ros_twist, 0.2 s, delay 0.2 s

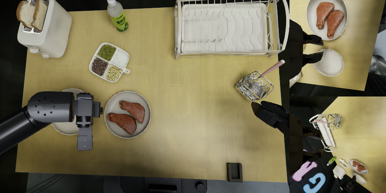R 348 -289 270, 62 44 -64, -10 86 49, 41. L 329 296 89, 0 28 -96, 0 96 28, 28. Camera 300 1 854, 12 9 -99, 1 -100 -9

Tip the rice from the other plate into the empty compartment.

right_twist: {linear: {x: 0.000, y: 0.000, z: 0.000}, angular: {x: 0.00, y: 0.00, z: 0.00}}
right_gripper: {position: 0.041}
left_twist: {linear: {x: -0.034, y: 0.027, z: -0.100}, angular: {x: -0.02, y: -0.45, z: -0.12}}
left_gripper: {position: 0.028}
